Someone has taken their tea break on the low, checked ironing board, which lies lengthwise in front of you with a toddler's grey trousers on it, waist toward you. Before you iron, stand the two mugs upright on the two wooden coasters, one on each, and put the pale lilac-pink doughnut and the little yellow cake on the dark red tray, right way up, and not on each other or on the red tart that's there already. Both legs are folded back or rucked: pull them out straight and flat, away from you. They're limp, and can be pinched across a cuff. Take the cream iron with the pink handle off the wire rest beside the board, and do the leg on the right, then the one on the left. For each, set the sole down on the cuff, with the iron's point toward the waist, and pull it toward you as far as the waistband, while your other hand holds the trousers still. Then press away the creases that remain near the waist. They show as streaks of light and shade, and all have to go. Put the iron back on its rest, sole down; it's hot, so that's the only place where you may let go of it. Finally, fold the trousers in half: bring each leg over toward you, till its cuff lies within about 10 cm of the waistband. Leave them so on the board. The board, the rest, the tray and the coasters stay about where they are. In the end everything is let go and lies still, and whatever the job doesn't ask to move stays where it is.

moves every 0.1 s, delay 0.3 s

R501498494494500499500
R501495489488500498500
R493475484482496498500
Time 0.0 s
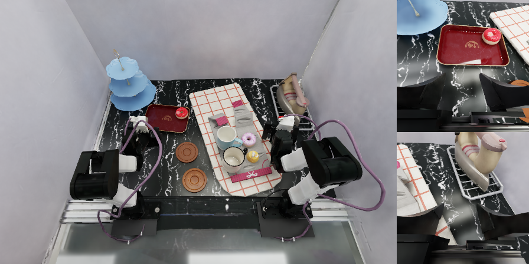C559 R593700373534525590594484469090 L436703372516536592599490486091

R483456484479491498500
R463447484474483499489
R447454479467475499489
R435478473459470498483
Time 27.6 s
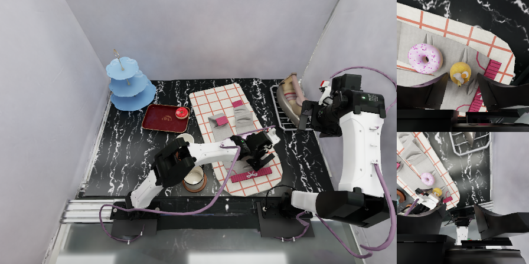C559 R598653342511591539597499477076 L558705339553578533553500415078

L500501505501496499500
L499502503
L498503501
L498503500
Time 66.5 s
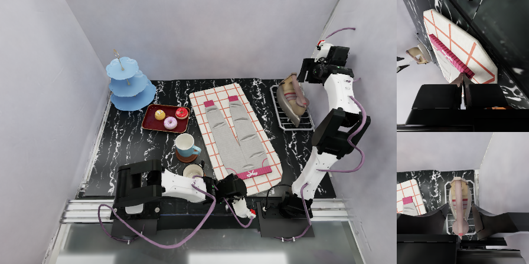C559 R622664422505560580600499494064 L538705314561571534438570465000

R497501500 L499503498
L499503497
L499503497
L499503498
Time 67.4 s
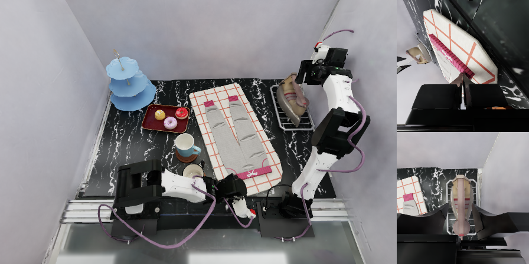C559 R620666422502561579600499498064 L538705314561571534438570465000

L499503498
R502507501502500500500 L499503497
R503514504503500499500 L499503497
R503525503503500499494 L499503497
R503525503505500499494 L499503498
R503524503505500499493 L499503498
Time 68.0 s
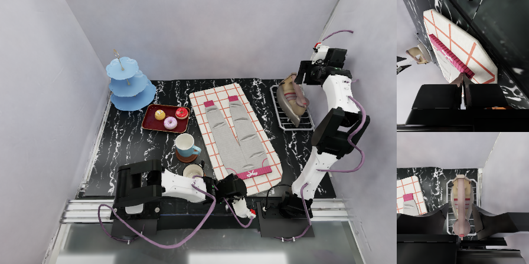C559 R620668422502561579600500498064 L538705314561571534438570465000

R503521503505500499500 L499503498
R504510504506500499500 L499503498
R503507504505499499500 L499503498
R503501504504499499500 L499503498
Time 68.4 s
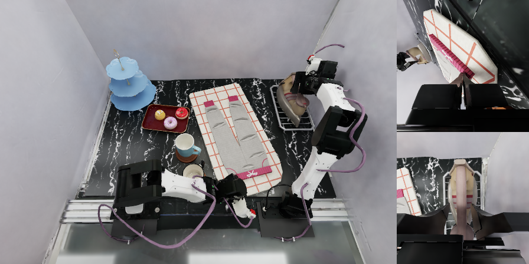C559 R619682420501564577600501498057 L538705314561571534438570465000

R504496504504499499500 L499503497
R504494504504500499500 L499503497
R503495503503500499500 L499503498
R503496502 L499503498
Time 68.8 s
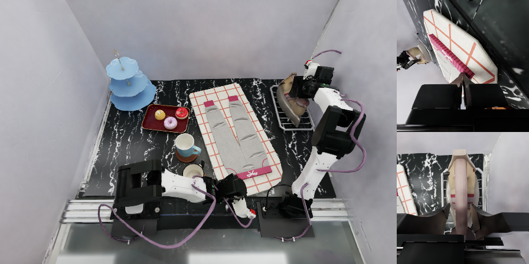C559 R619686420501563577600501498056 L538705314561571534438570465000

R503495502 L499503498
R503495502 L499503497
R502496501 L499503498
R502497500 L499503498
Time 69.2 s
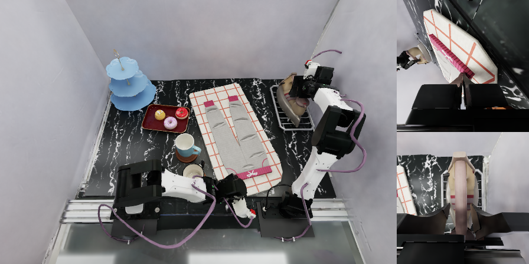C559 R619686420501562578600500498056 L538705314561571534438570465000

R502497500 L499503498
R501498500 L499503497
L499503497
L499503497
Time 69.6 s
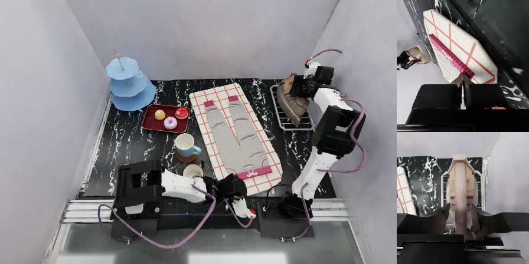C559 R620686421501561579600500498056 L538705314561571534438570465000

L499503498
L499503498
L499503498
L499503498
L499503498
L499503498
L499503497
R500499500500500500460 L499503497
R500498500500500500460 L499503497
R500498500500500500460 L499503498
R500499500500499500476 L499503498
R500499500500500500476 L499503498
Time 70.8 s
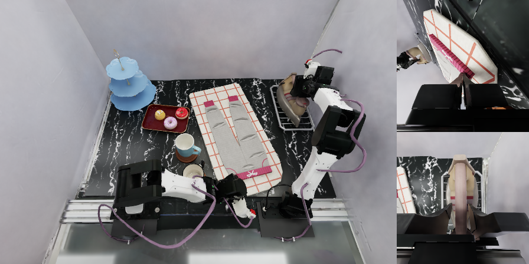C559 R620686421501561579600500499035 L538705314561571534438570465000

R500498500500500500476 L499503498
L499503498
L499503498
R500487507505500500490 L499503497
R500476515510499501490 L499503497
R498464507504500501490 L499503497
R497452500497500502490 L499503498
R498438504499499501490 L499503498
R503425512506500498490 L499503498
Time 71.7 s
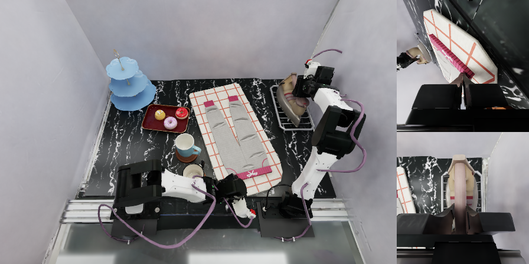C559 R620686421501561579600500499025 L538705314561571534438570465000

R504432517512500497490 L499503498
R505442520515500496490 L499503498
R505454519515500496490 L499503498
R505460518514500496490 L499503498
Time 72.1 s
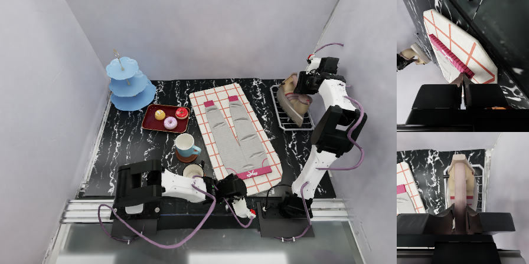C559 R619679418499571570600504498025 L538705314561571534438570465000

R505460520515500496490 L499503497
R506457522516500496490 L499503497
R506457523517500495490 L499503497
R505461521516500496490 L499503498
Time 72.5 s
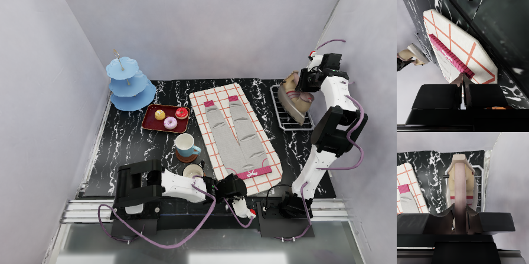C559 R619677417498572569600504498025 L538705314561571534438570465000

R504471517513500497490 L499503498
R503479512509500498490 L499503498
R502482508507500498490 L499503498
R501484507506500498490 L499503498
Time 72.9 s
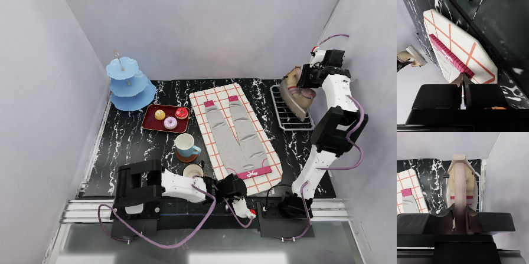C559 R620671420500567574600502499025 L538705314561571534438570465000

R501487505505500499490 L499503498
R500490503504500499490 L499503497
R500492501 L499503497
R500494500 L499503497
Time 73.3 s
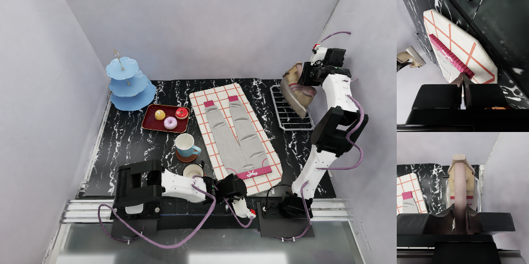C559 R620669422501564577600501499025 L538705314561571534438570465000

R499495499 L499503498
R499496498 L499503498
R499496498 L499503498
R499496498 L499503498
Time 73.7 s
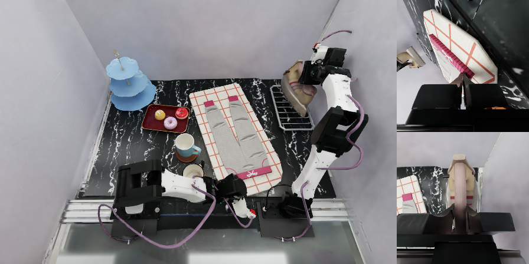C559 R621668423501562578600500499025 L538705314561571534438570465000

R499497498 L499503498
R499498498 L499503498
L499503498
R499504499 L499503497
R500506499 L499503497
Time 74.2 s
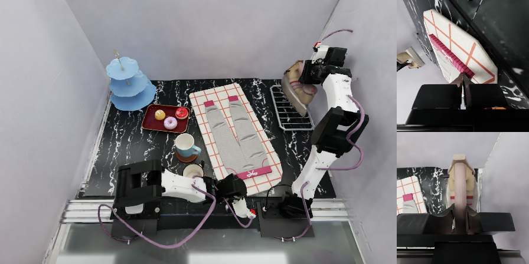C559 R621666423501561579600500499025 L538705314561571534438570465000

R499507499 L499503497
R499506499 L499503498
R486506500 L499503498
R472505501 L499503498
R448505502498498501490 L499503498
R429501503498497501490 L499503498
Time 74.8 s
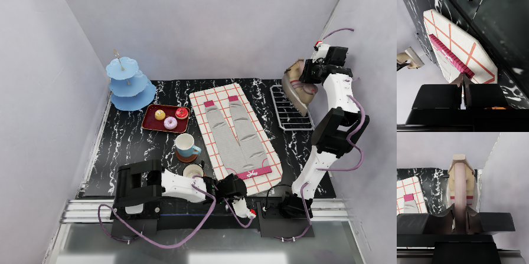C559 R620665423501561579600499499025 L538705314561571534438570465000

R417497504499496501490 L499503498
R416495504500496500490 L499503498
R421496503500497500490 L499503497
R429499502499499499490 L499503497
